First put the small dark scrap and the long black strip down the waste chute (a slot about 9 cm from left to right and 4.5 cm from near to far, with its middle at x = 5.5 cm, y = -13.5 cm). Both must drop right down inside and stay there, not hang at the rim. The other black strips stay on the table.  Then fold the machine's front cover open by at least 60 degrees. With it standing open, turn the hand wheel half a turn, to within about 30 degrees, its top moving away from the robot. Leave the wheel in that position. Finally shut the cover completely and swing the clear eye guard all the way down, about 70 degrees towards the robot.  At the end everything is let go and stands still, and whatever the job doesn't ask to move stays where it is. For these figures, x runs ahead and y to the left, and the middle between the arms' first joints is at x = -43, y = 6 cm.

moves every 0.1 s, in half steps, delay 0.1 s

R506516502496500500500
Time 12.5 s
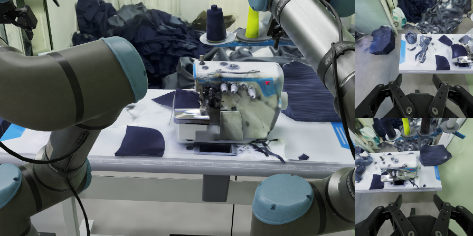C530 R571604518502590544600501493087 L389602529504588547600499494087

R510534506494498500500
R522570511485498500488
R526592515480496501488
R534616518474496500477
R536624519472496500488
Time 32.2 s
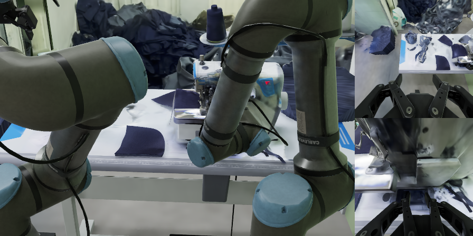C530 R531697549503582557600500494044 L389602529504588547600499494087

hold
hold
hold
R510488491
R519478480
R544460462494494500495
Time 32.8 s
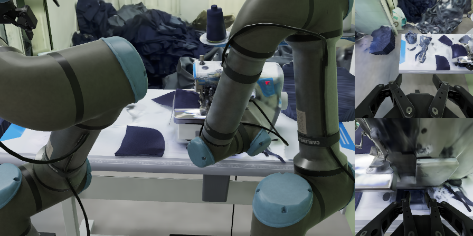C530 R532695547503582557600500494044 L389602529504588547600499494087

R559450450488488497495
R592450449474470496479
R609462454461454495484
R623482463460454497483
R619496468467462497500
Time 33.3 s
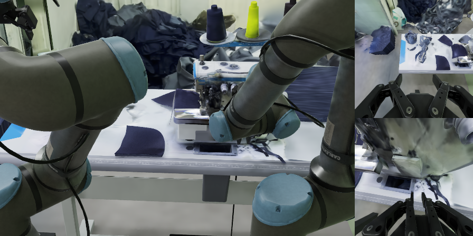C530 R550687537495591541599498515024 L389602529504588547600499494087

R596516481479476498500
R573524495486484498500
R535532505494494500500
R514532512
R500518511
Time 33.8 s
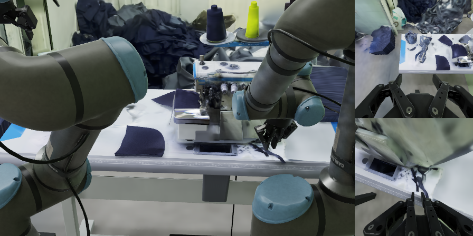C530 R567691535491596527595500530022 L389602529504588547600499494087

R500508504
hold
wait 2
R499512508500504500500
R497524514500508500500
R496530516500510500500
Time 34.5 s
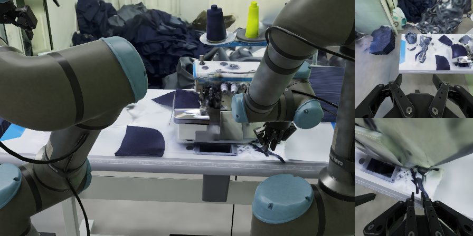C530 R567695537492596527596500528022 L389602529504588547600499494087

R497526512500506500500
R498524506
R499522502
R500514500
R500506500
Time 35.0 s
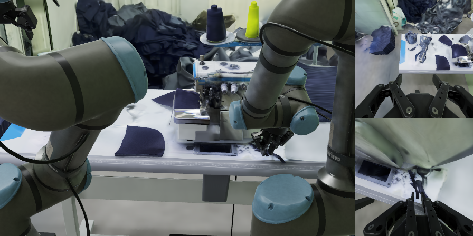C530 R566699538492596527597500526022 L389602529504588547600499494087

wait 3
R501502498
R501504498
R501504498
R500504500
R500504500
R500504500
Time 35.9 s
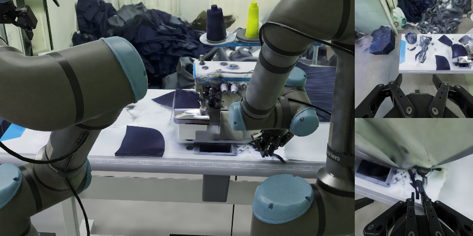C530 R566700539492596527597500526022 L389602529504588547600499494087

R500500500
hold
R500498500
R500496500
R500494500
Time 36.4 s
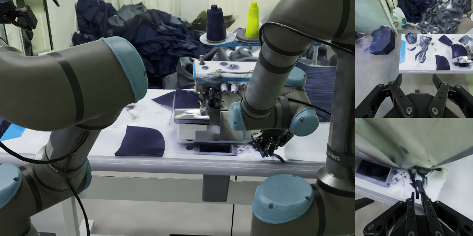C530 R566700539492596527597500526022 L389602529504588547600499494087

R499496502
hold
hold
R499500502502500501478
R499500502502500501478
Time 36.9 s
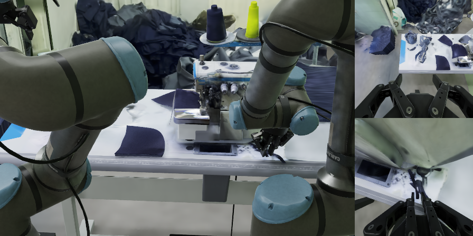C530 R566699539492596527597500526022 L389602529504588547600499494087

R500500500500500500478
R501500498498500499493
hold
hold
hold
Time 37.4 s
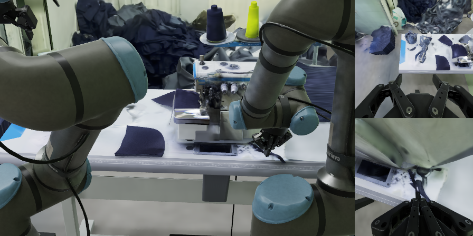C530 R566699539493596527597500526000 L389602529504588547600499494087

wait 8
R500500500500500500516
R500500500500500500516
R500500500500500500516
R500500500500500500505
hold
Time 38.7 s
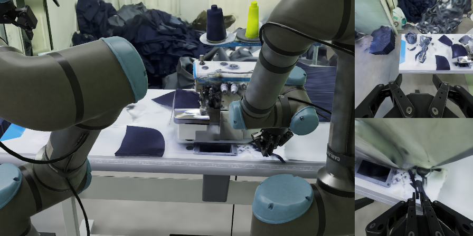C530 R566699539493596527597500526016 L389602529504588547600499494087

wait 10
R497502497
R496502494
R498504495
R499504497
R500504500
R501504498
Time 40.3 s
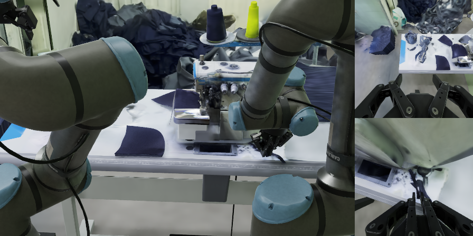C530 R566700538492596527597500526017 L389602529504588547600499494087

hold
hold
hold
R501504498
R501504498
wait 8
R501502498500500500483
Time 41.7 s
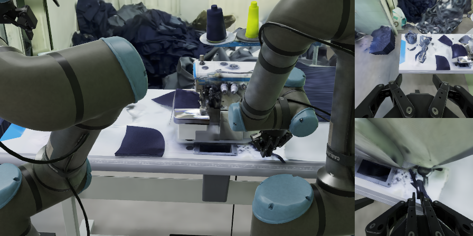C530 R566700538492596527597500526017 L389602529504588547600499494087

R501502498500500500483
R501502498500500500483
hold
hold
hold
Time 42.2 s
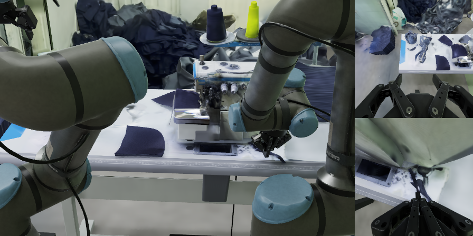C530 R566700538492596527597500526000 L389602529504588547600499494087

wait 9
R502486490499508502500
R503472477499516504500
R504462474495544513514
R502466479493564519500
R499478491490592526507
R498486499489602528500
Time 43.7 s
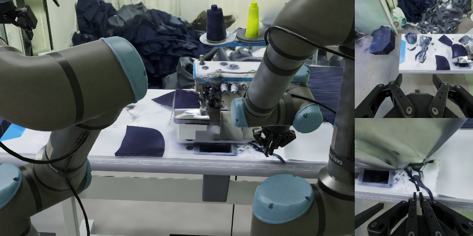C530 R566694534493596526599511489014 L389602529504588547600499494087

R498492506486612529500
R499492504486610529505
R497492507488610530510
R496494509488610530510
R491496522488610530505
